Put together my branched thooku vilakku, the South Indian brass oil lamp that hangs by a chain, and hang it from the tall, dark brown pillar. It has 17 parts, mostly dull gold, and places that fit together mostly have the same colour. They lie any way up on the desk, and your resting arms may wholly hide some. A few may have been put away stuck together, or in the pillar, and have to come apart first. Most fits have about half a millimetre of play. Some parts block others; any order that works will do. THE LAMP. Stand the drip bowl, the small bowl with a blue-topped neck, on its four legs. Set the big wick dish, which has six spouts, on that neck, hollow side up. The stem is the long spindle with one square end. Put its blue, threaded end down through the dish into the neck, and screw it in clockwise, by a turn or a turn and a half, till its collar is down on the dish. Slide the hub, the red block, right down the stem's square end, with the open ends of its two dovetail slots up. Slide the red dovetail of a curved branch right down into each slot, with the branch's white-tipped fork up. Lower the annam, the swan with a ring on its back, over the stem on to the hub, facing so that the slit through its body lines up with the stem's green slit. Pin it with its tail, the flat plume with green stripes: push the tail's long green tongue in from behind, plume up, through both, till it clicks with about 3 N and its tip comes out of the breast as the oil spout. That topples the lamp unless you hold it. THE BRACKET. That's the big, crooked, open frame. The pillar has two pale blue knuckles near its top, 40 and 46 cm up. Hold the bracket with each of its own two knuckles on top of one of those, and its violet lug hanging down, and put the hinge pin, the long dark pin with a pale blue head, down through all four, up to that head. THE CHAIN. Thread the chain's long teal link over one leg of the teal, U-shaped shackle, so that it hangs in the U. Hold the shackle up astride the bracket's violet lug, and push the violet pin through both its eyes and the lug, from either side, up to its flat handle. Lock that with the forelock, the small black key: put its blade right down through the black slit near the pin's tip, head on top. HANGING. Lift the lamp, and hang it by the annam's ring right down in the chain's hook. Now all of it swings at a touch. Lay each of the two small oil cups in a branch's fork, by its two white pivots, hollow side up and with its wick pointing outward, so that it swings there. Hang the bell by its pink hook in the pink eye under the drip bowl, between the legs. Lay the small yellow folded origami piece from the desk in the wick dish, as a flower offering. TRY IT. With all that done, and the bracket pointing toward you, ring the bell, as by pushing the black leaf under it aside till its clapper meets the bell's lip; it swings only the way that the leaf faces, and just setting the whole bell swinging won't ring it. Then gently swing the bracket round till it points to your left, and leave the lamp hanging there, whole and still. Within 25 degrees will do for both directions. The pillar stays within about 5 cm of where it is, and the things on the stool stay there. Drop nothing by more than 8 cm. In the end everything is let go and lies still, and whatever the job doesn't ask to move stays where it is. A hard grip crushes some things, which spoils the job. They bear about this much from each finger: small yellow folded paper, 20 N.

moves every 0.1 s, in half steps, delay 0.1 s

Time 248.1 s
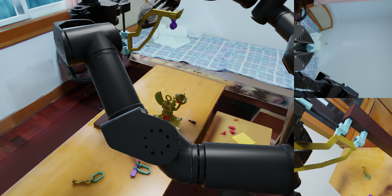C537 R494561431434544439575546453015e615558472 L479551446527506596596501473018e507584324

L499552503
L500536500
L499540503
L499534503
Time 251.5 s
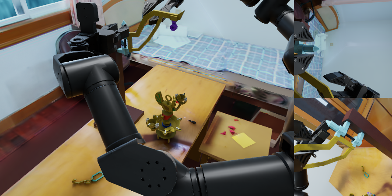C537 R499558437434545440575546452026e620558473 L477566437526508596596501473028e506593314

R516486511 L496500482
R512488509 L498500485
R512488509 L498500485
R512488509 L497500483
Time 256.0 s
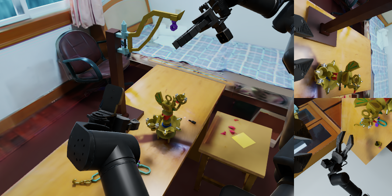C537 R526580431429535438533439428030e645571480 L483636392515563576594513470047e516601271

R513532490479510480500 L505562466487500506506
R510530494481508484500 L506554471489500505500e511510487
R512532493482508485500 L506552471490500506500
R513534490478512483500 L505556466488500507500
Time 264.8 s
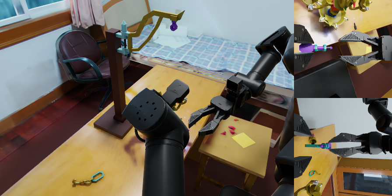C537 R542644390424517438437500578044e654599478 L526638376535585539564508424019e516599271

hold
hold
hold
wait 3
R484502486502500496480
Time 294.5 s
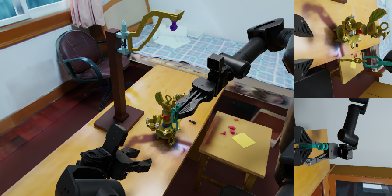C537 R525619387433518428427501568008e640590480 L496657369549562562577503436048e517600268

R503430531501492502493 L472534496506488494500
R499434533502496503493 L473532498506488494500
R494438541502496503493 L472536496504486495500
R493440546501494502493 L471536499506486494500
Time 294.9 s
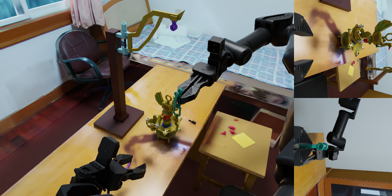C537 R526605393438518423422501563008e645584481 L490664368545556570583503444051e517604270

R490444548502496503493 L475534497504488495500
R489450551502496503493 L475534497504488495505
R489452558501494502493 L470534497506486494505
R488456557501496502493 L474534495506488494500
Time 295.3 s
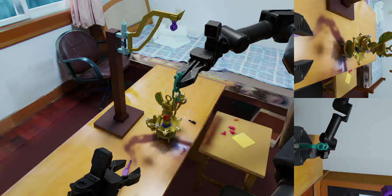C537 R524595402442518420419499559008e646580481 L484670368540552576588502452055e517608273

R486458558501496502493 L474534495504488495500
R488458561500496500493 L470536497506486494500
R486462558501498502493 L473532498507488496500
R489460547501496502493 L474532495505488497500
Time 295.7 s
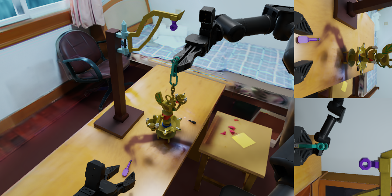C537 R523588413445518418417499556008e646578481 L479676367535547581591501459056e517613277

R491460538 L473528498504488495500
R490458534501498502493 L476528498504488495500
R495470522 L483520499503492498500
R496474512 L492510498
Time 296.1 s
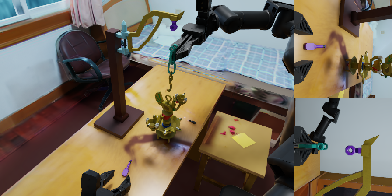C537 R521582419447518417416499554008e644576481 L475681367531544584594499465056e518617280

R499474505
R499474503
R499478503
R499482503
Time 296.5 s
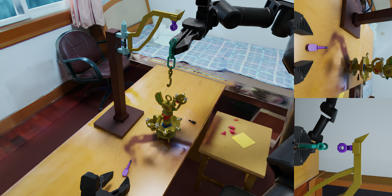C537 R521578419447518417416499554008e644575481 L475681367531544584594500466056e518617280

R498482501
R498482501
R501482502
R501488502
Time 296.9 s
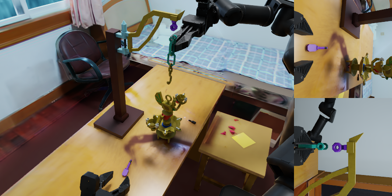C537 R521575419447519417416499554008e644574481 L475681367531544584594500466056e518618280

R499494503
hold
hold
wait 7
L506510517502500499482
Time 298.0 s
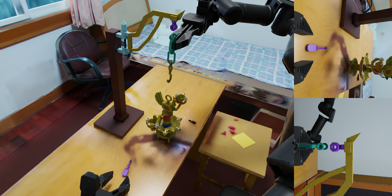C537 R521575419447518418416499554008e644574481 L475681367531544584594500466056e518618281

L513518532504500500482
L514516527502500499486
L509514518500500500493
L507512519
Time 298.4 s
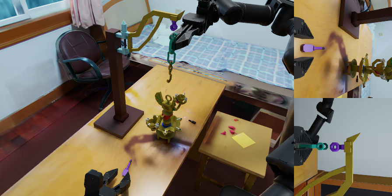C537 R521575419447518418416499554008e644574481 L477684373531542585594500466038e518620284

L511514522
L508512514
L507510507
L505508509
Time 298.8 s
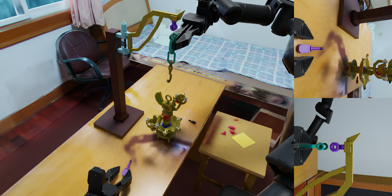C537 R521575419447518418416499554008e644574481 L478685376531542586594500466037e518622286

L506510510
L506510510
L506510510
L506508506
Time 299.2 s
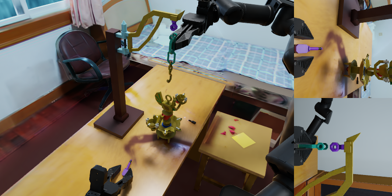C537 R521575419447518418416499554008e644574481 L479686379531542586594500466037e518622287

L504506502500502500463
L503504498500502500463
L502502499500500500473
L501502497500500500482
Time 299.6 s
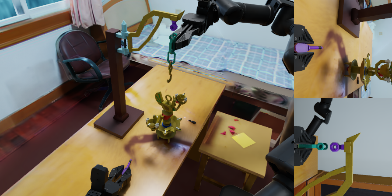C537 R521575419447518418416499554008e644574481 L479687379531542585594500466019e518623288

L501502497500500500482
L502502499500500500482
L502500499
hold
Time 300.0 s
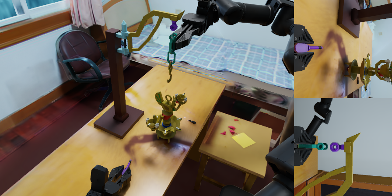C537 R521575419447518418416499554008e644574481 L479687379531541586594500466019e518622287

hold
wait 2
L500460500
L500420500
L504392507505502511490
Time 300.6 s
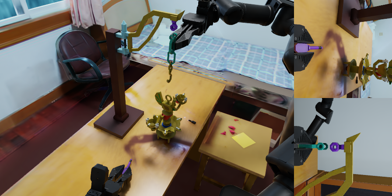C537 R521575419447518418416499554008e644574481 L479680378531542585594499466019e518618281

L514386512510504520490
L523386514515504528490
L525388515516504535490
L530390515517506536490
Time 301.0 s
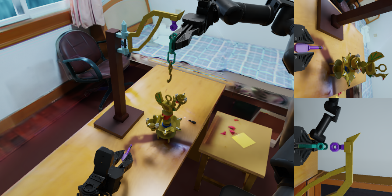C537 R521575419447518418416499554008e644574481 L483656380523540589591524466019e520605267

L528390516517506536490
L528392516517504536490
L527390514517504536490
L529390513517504536490
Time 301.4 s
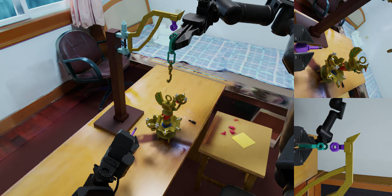C537 R521575419447518418416499554008e644574481 L487638382516535592582547468019e523598260

L527390514518504538490
L527392514518506538490
L526392512517504536490
L526392512517504536490
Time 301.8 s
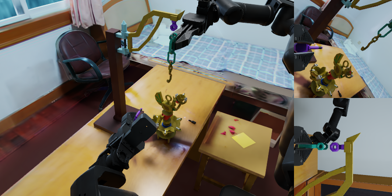C537 R521575419447518418416499554008e644574481 L493614385509526596563573474019e527591254

L528392511516504537490
L526392512517504536490
L526390512518504538490
L528392511517504539490
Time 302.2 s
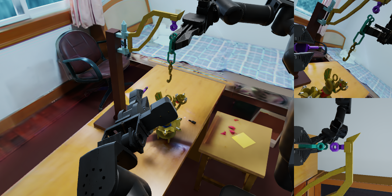C537 R521575419447518418416499554008e644574481 L498593388505517598541590483019e529587252

L528390511517502539490
L526390512517502536490
L528392511517504536490
L530392515517504539490
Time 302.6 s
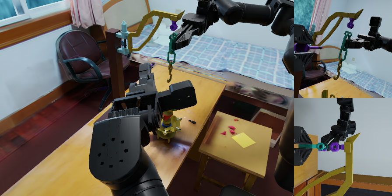C537 R521575419447518418416499554008e644574481 L502575390504507600519598492019e528585252

L532392518517504539490
L530428522512502523490
L523468523505500509490e484516517
L521490522e484520517
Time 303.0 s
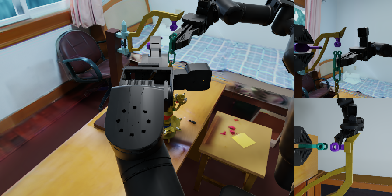C537 R521575419447518418416499554008e644574481 L507561394504501600501600499019e525586255

L518492517501502502490
L513492513
L510494513502500503490
L510494513
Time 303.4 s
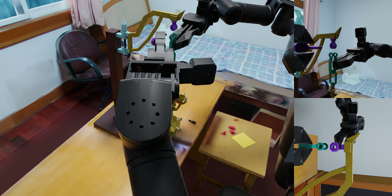C537 R521575419447518418416499554008e644574481 L509560397504500600500600500019e523588257

L512492512
L511492510
L509492506
L505494501
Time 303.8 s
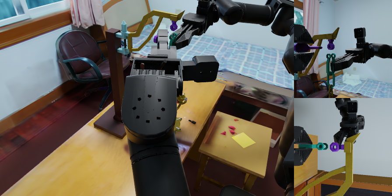C537 R521575419447518418416499554008e644574481 L511559399504500600500600500019e522588259

L503496501
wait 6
R500492500 L501500502
R498484501 L503500505
R497478499 L504500507
